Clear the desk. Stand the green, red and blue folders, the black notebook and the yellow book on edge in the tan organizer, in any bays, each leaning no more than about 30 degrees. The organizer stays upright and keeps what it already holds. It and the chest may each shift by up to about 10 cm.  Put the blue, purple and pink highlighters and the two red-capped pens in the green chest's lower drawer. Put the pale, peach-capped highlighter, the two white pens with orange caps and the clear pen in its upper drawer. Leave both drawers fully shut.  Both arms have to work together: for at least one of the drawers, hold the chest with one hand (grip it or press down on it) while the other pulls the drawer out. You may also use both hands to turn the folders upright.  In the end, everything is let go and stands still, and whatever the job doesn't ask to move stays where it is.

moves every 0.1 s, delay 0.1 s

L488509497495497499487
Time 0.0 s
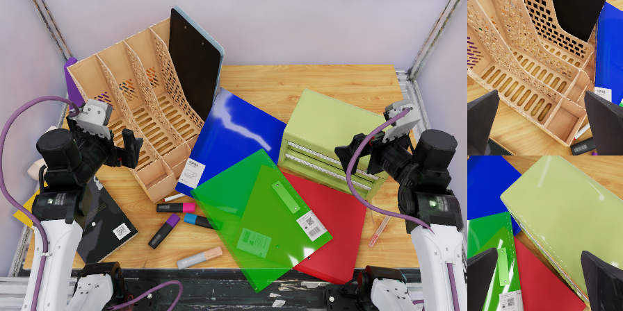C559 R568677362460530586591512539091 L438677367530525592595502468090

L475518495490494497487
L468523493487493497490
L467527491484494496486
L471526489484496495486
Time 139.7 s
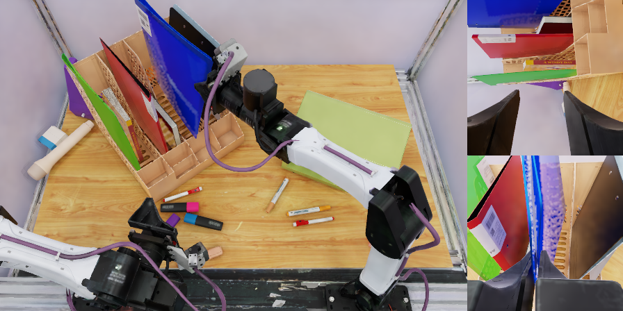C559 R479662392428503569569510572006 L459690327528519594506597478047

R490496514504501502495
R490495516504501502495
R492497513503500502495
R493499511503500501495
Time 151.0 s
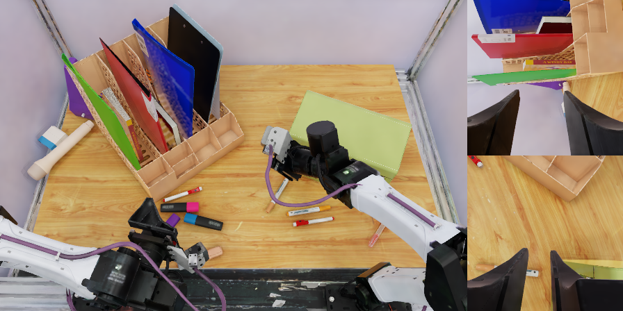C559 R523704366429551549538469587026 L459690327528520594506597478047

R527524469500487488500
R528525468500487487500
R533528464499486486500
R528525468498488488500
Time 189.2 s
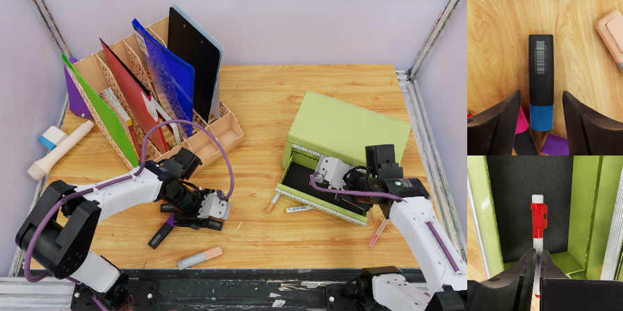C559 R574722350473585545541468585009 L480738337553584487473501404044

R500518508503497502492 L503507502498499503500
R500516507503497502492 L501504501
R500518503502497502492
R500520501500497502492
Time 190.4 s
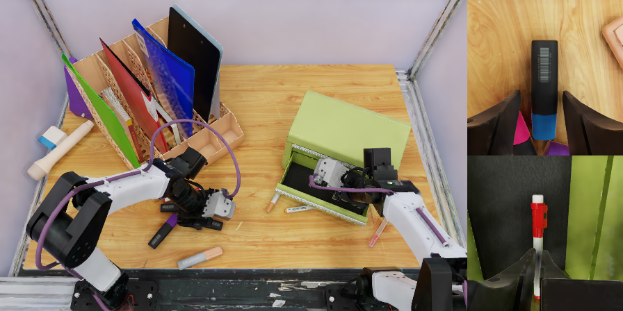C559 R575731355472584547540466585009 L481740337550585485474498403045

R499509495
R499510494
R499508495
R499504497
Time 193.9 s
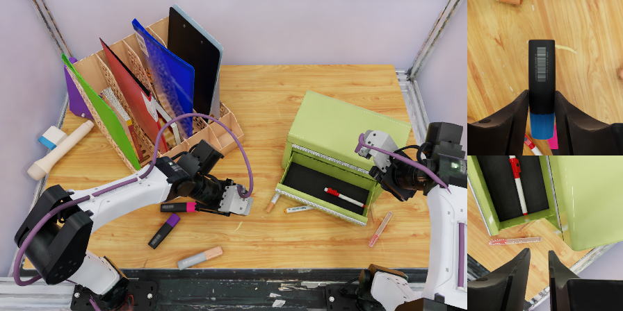C559 R589695345473583549561475575021 L498725342561579497468521408026

R514496494496501509500 L538487518506501495490
R514501492496502510500 L539487519505500495490
R523503493495505512500 L548484522506501495490
R518502496497503510500 L540486518505501495490
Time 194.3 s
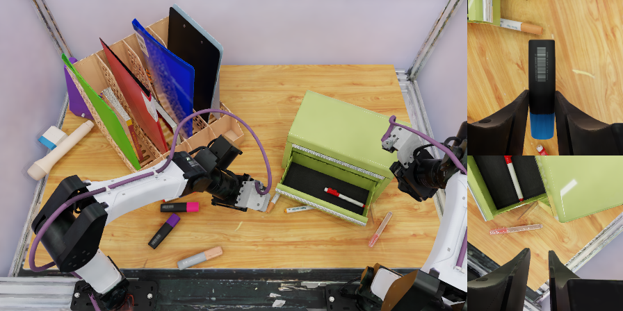C559 R598694343473583548569483570021 L509722345563578498466525409026

R514509497497501510500 L540486517505501495490
R512515497498501510500 L540486518505501496490
R517521496498504511500 L548484520506502495490
R513519498498503509500 L538489515504501497490
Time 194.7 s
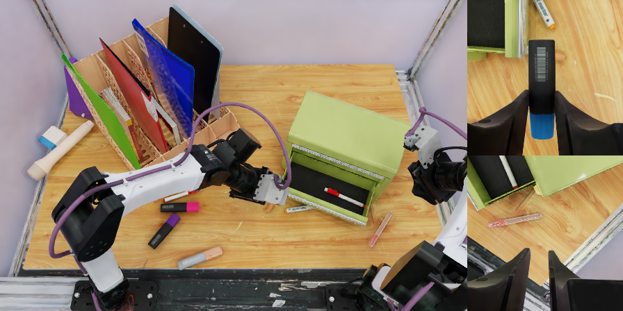C559 R606696342471583547576490564021 L520718349565576500465530412027

R511526498499502509500 L535491513504501497490
R511533499499502509500 L536490515504501497490
R516541498498504511500 L544487518505502497490
R513534499498503509500 L536491514504501497490
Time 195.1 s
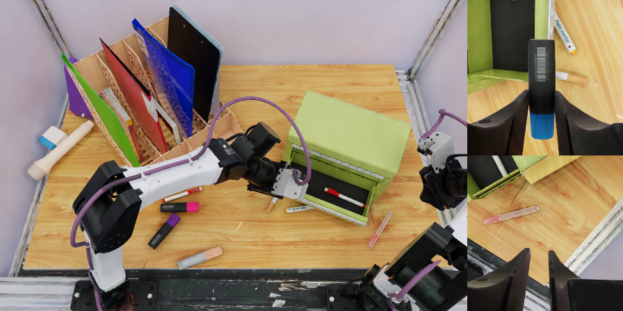C559 R612703340470583547581497559021 L531715352567574501463535414027

R504521502501500506500 L535495514503502498490
R496510503502497504500 L535499515503502498490
R492505503502497504500 L536498517503501498490
R491505502502497504500 L531512519503501498490
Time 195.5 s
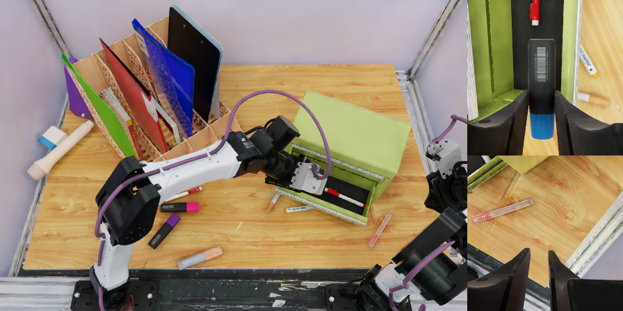C559 R617708340470583547584500555021 L542713356569572501462538416027

R491505501502497504500 L523525518
R492505501501497504500 L516523517
R494504500501498503500 L515523519503501498490
R496502500 L515517519504501496490
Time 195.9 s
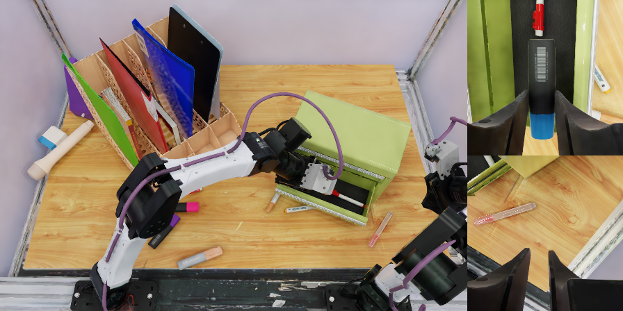C559 R616709340467582547583501556021 L547721358567574499460535415027

R497502500 L517512521505501494490
L516512521505501494490
L513507519504500495490
L511505519504500495490
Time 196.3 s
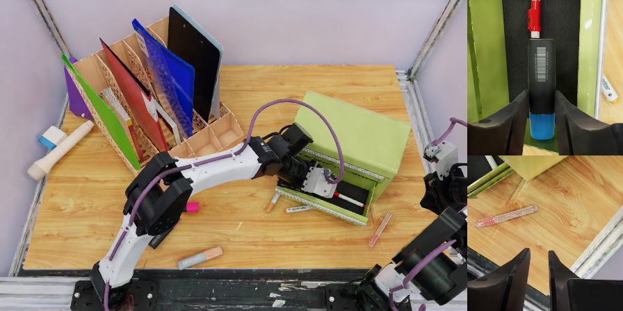C559 R615709340466581548582501557021 L549727359567574499459536416027

L510504518504500495490
L510505518503500495490
L509507518503500496490
L508508517503500496490
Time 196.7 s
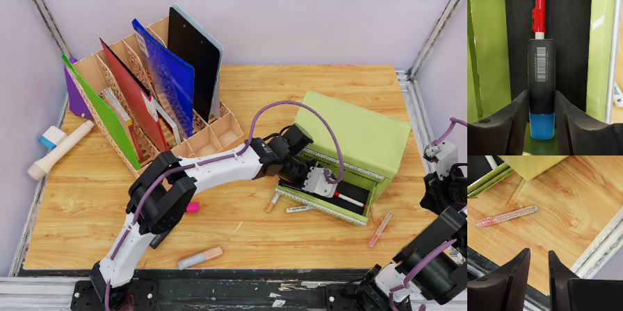C559 R615709340465581548582501557021 L550729361568573500460537416027

L508508516502501497490
L508508514502501497490
L507507513502501497490
L506504511502501497490
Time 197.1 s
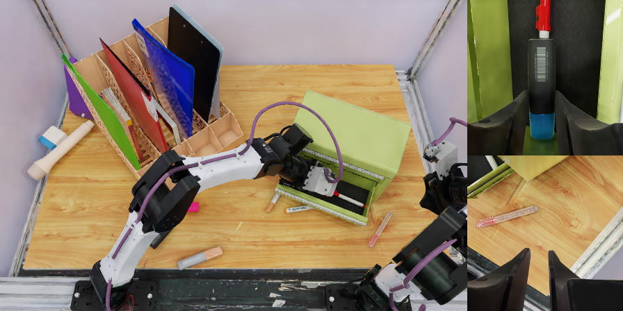C559 R615709340465581548582501557021 L551731363568573501460538417026

L505501510502501497490
L505500510502501497490
L505501510502501497490
L505500510502501497490
L505500509501501497490
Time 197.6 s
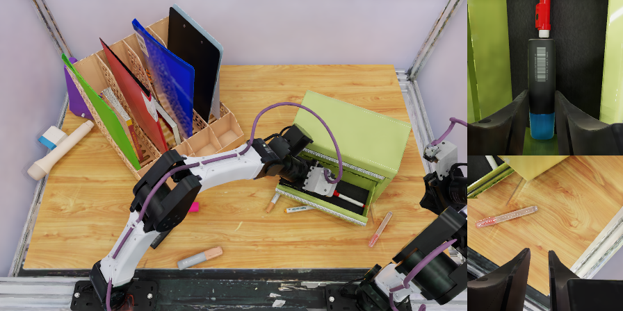C559 R615709340465581548582501557021 L551732363568573501460539417027

L505498507501501497490
L505495504501501497490
L504496500
L502497499
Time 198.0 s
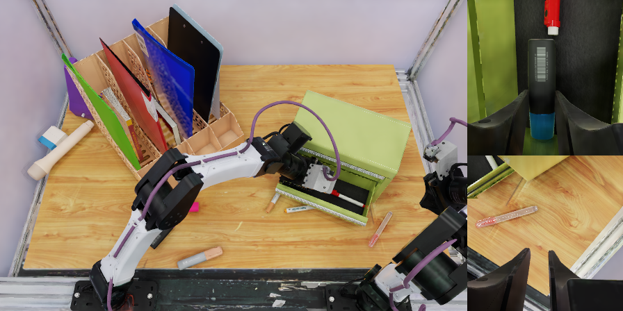C559 R615709340465581548582502557021 L552732366570572502461540417027

L501498498
L501499499
L500499499
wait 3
L500500499500499500514
L500500499500499500514
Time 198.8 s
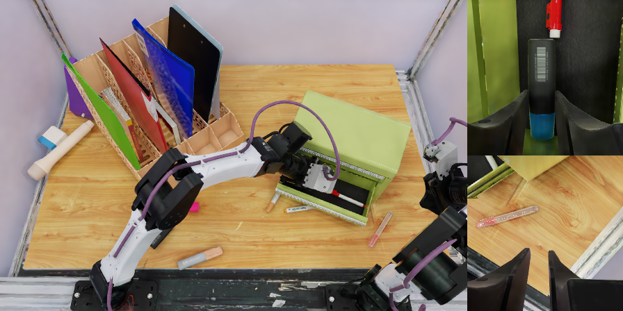C559 R615709340465581548582502557021 L553732366570571502461541418027

L500500499500499500513
hold
hold
L498501499
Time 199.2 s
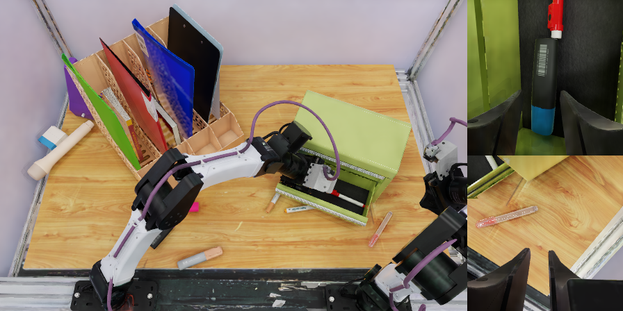C559 R615709340465581548582502557021 L553732366571571502461541418040

L498501499
L498501500
L497501500
L494483492
L491465484
L485450478
L481436474500498500500
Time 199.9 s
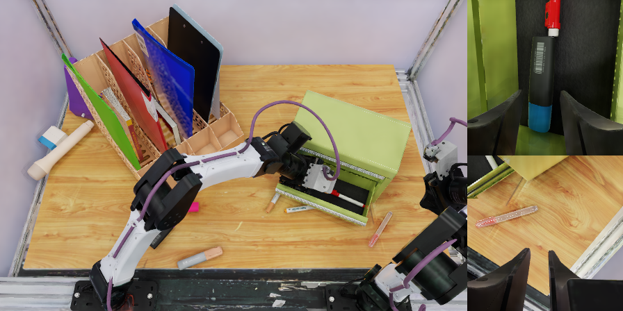C559 R615709340465581548582502557021 L552730365570571502461540417040

L472444474498493499500
L462462476496488500500
L463485482494488502500
L461496486494485502507
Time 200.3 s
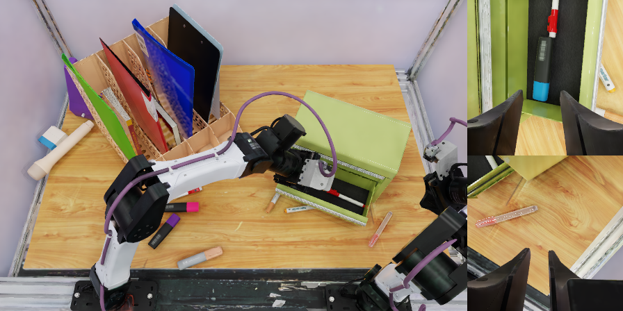C559 R615709340465581547582502557021 L545712357572569505467541415040

L462498489494483500507
L459498490495483499505
L460490492496481496500
L463485494497480494500
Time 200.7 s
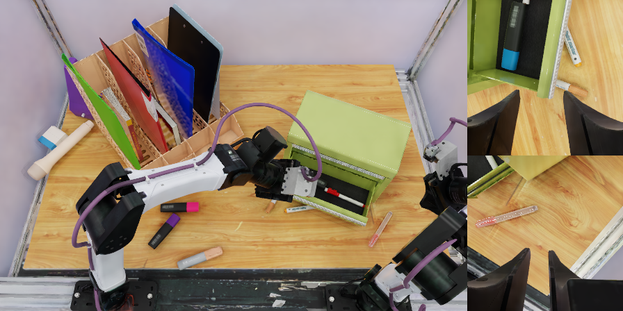C559 R615709340465581547582502557021 L532715351569572509477533408046

L464488496497481494500
L461492496497480495500
L459496497496479496500
L460498497496479497500
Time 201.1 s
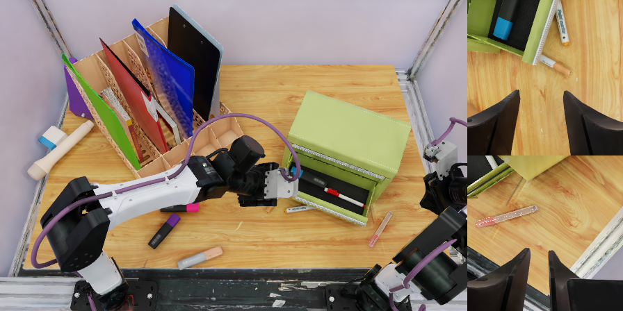C559 R615709340465581547582502557021 L520713346569570518494530405046

L459498497496479496500
L458499497496478496500
L459502497496479497500
L458502497496479497500
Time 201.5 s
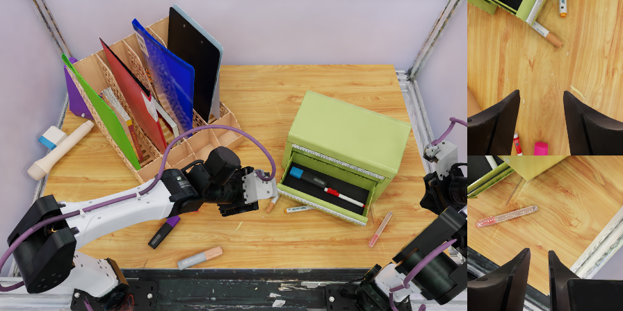C559 R615709340465581547582502557021 L509713343567569526510526404046

L457503496496479497500
L457506495495480498500
L456507494495479498500
L454509493494479499500
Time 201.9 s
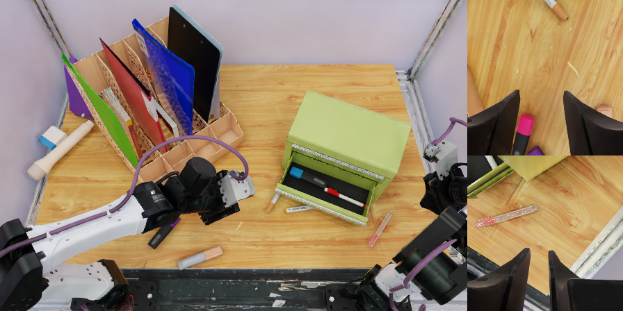C559 R615709340465581548582502557021 L496712339565567536530521407046

L454513492493480501500
L451515491492479501500
L451516490492479501500
L452518489491480502500
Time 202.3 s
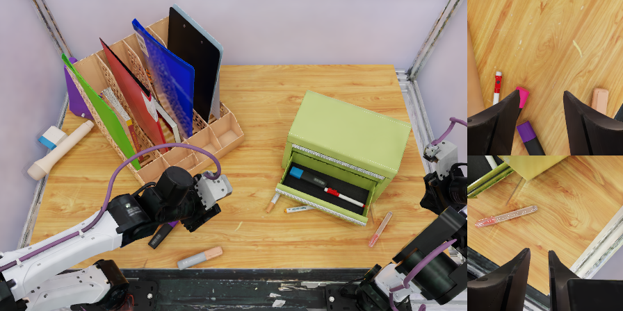C559 R615709340465581548582501557021 L484713336561566545547516413046

L451519488491480502500
L450521487491480502500
L451523486491481503500
L451524486490481503500
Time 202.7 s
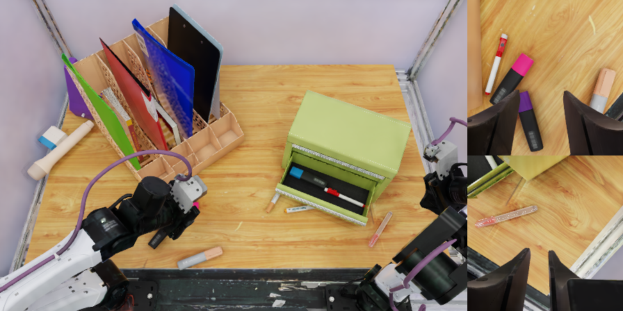C559 R615709340465581548582501557021 L471716333555566552562509422046

L456522487490483503500
L459522487490485503500
L466521486491488503500
L478519487491493503500
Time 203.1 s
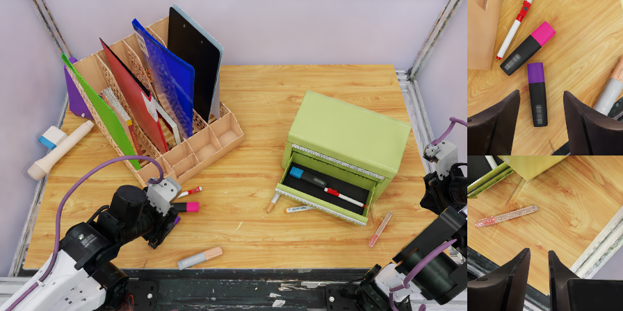C559 R615709340465581548582501557021 L459718331546566559576506435046

L487520490493496503500
L493521493494498502500
L494521496495498502500
L495518499497498501500
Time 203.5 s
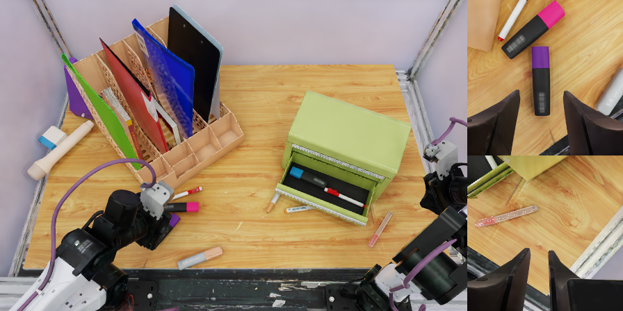C559 R615709340465581548582501557021 L455723329542570558579504438046

L497514501
L499512503
L499510504500499499500
L500508504
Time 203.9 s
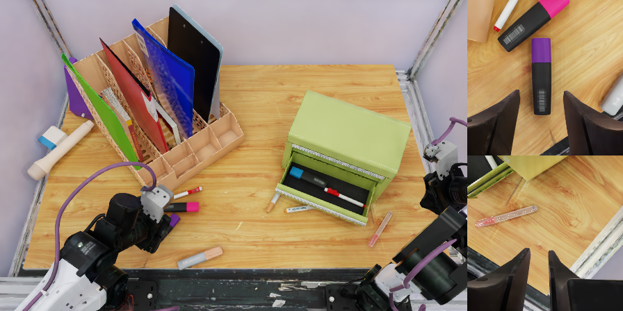C559 R615709340465581548582501557021 L454727329541571557580503440046

L500505503
L501503502
L500502502
L500502501
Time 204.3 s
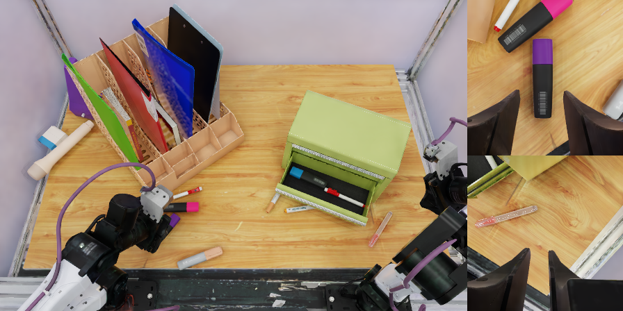C559 R615709340465581548582501557021 L454728329541571558580502441046

L500503501
L500503501
L499503501
L499502500
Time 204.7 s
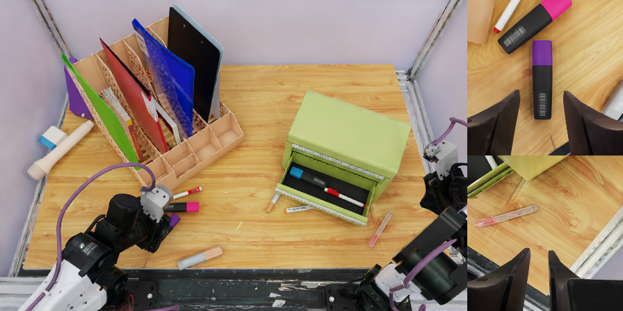C559 R615709340465581548582501557021 L454728329541570558580502440046

hold
hold
hold
L501510501495500503500
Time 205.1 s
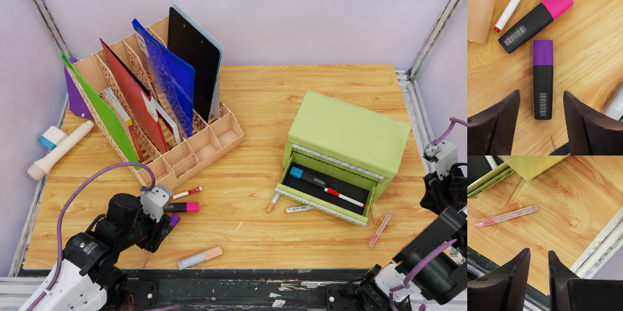C559 R615709340466581548582501557021 L454729329541570558581502441046

L502517503492499505500
L502521504490499506500
L503518504492499505500
L503508505497499502500
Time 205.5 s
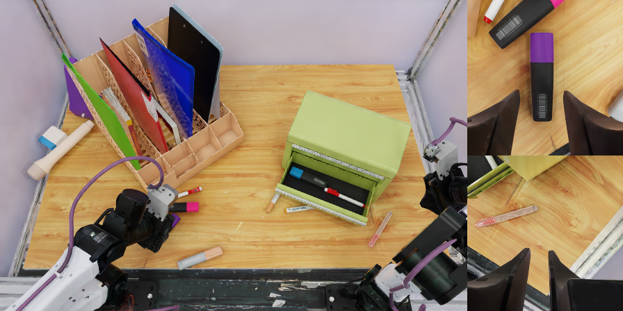C559 R615709340466581548582501557021 L454735329536579550580500441046

L504504506499499501500
L503503506499499502500
L502505505498499503500
L502507504496498503500
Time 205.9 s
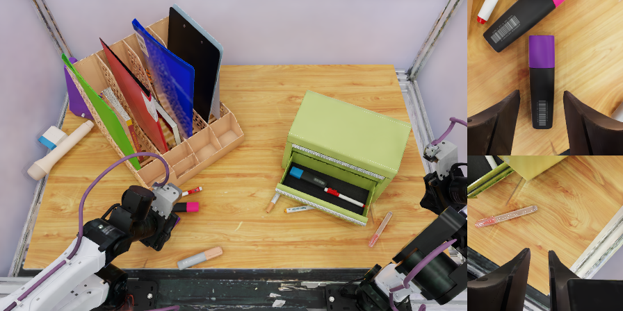C559 R615709340466581548582501557021 L454738330535582546580500440046

L502504506497498503500
L503502507498498502500
L504497508
L500500500500500500500
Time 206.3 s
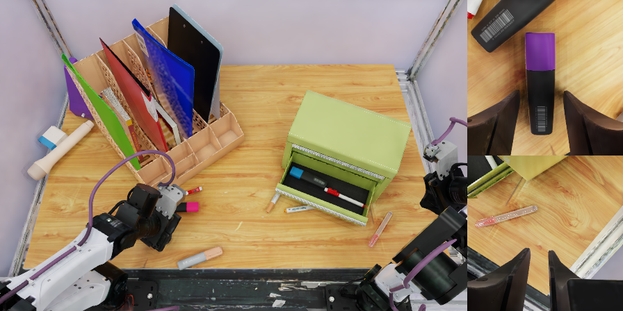C559 R615709340466581548582501557021 L454741330532585541580499440046

hold
L499498499
L498500496
L498500496
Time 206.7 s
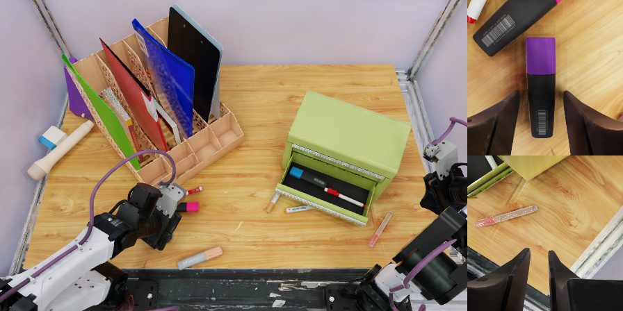C559 R615709340466581548582501557021 L455741331532585542580499440046

L498500496499500500460
L498500496499500500460
L498501496499500501467
L498501497499500501475
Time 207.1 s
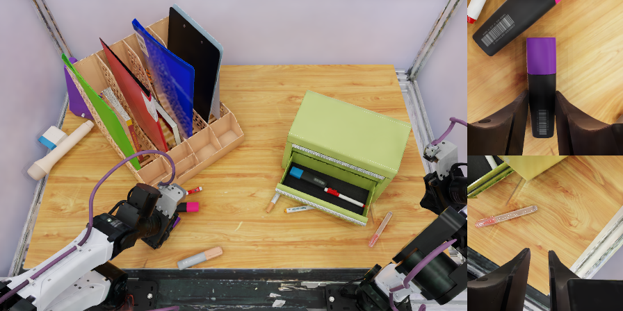C559 R615709340466581548582501557021 L455741330532585542580499440027

L498501498499500501475
L499501499499500501475
L498486497507500496490
L496472495514500492490
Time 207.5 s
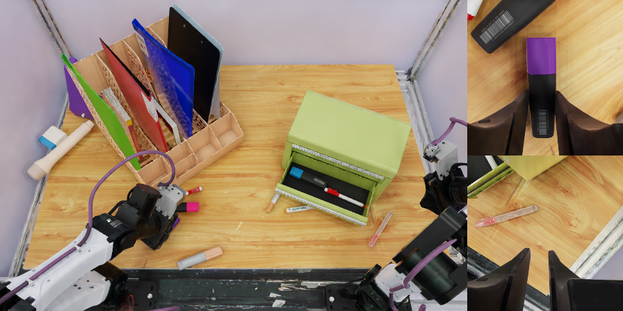C559 R615709340466581548582501557021 L454741330532585542580499440027

L504463496517504490490
L514463499516507491490
L527477502507513497490
L537484506502516501490
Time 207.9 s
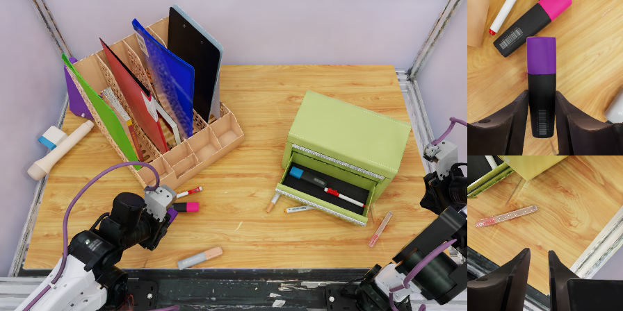C559 R615709340466581548582501557021 L456731329542572555578502438027

L542479516504516500490
L548473524507516498490
L553467529510517495490
L556466529511518494490
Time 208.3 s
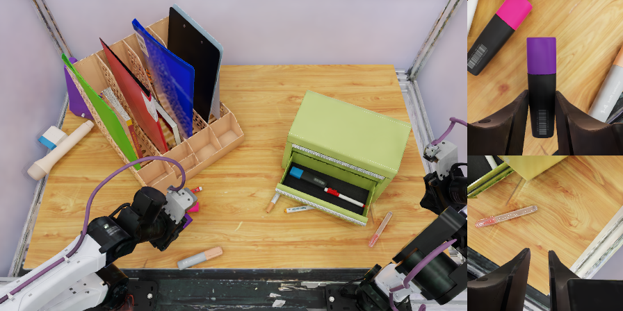C559 R615709340466581548582501557021 L464732329545579542566502425027

L560465528511519493490
L560467526510520493490
L559469524509520493490
L559470524508520494490
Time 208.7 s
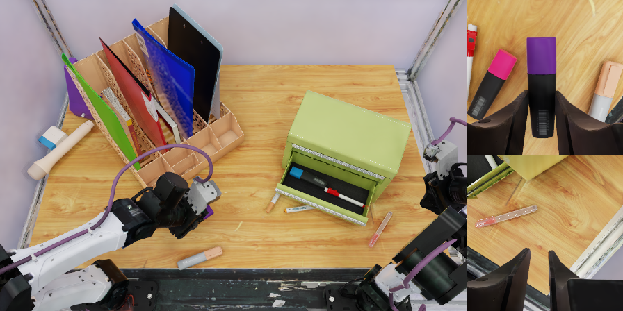C559 R615709340466581548582501557021 L478728334552578536552504415027

L559470522508521494490
L559471521507521494490
L559472519507522494490
L559473518506522495490
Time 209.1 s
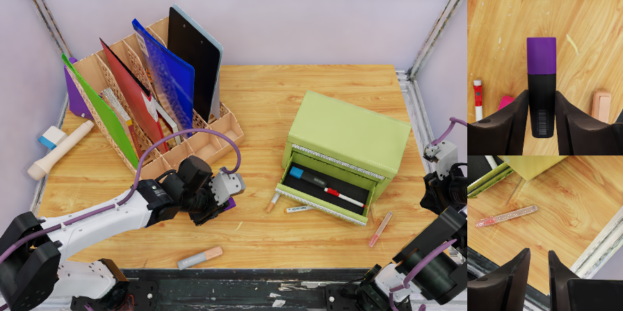C559 R615709340466581548582501557021 L491724340557577527536506407027

L557474516506522495490
L556476515505522496490
L553478512504522498490
L551480510503522499490
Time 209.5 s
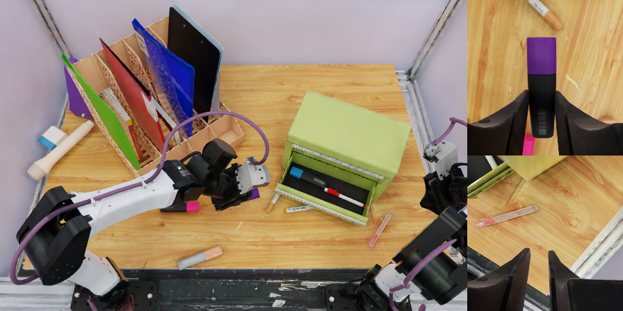C559 R615709340466581548582501557021 L506719346563575519518509402027

L551481509503522499490
L550482507502522499490
L548483507502522499490
L548484506501523500490
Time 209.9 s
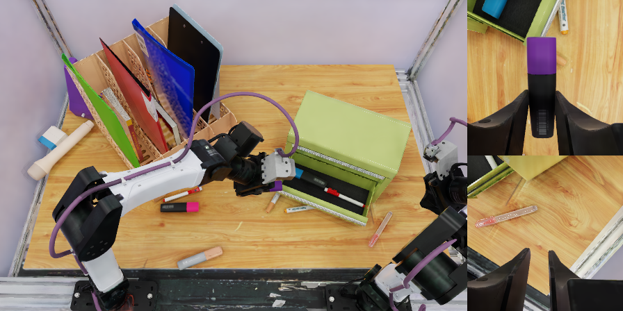C559 R615709340466581548582501557021 L521715351565576508499512401027

L548484505501523500490
L546485503500523500490
L546490502500523501490
L544494501500523501490
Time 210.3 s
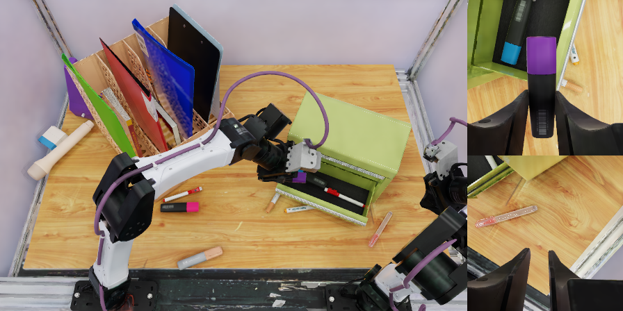C559 R615709340466581548582501557021 L535711356565576498480514403027

L534498498499519501490
L525512495498516502490
L517523494497513502490
L514529496498510500490
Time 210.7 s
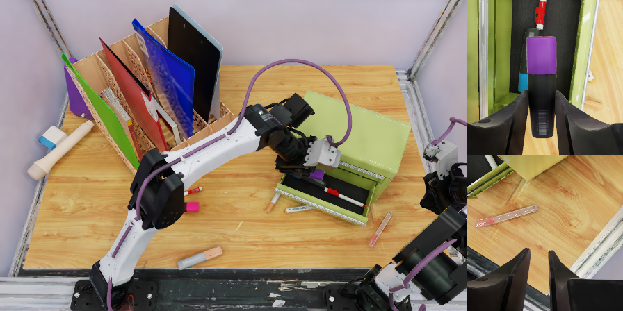C559 R615709340466581548582501557021 L545712360562577488465514407027

L512531497498507499490
L510526497499505498490
L511520499500504496490
L512513499500503496490
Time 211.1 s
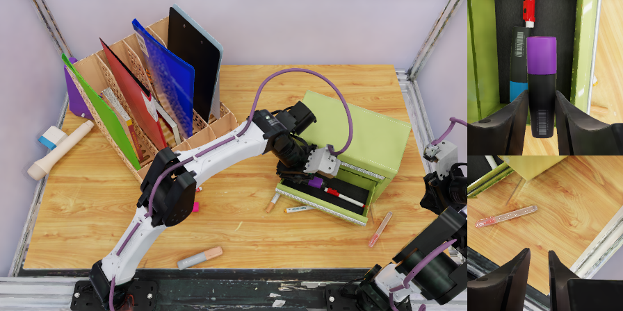C559 R615709340466581548582501557021 L546721360559579484460511409027

L510516499500503496490
L509518498499502498490
L508521498499502498490
L507521497
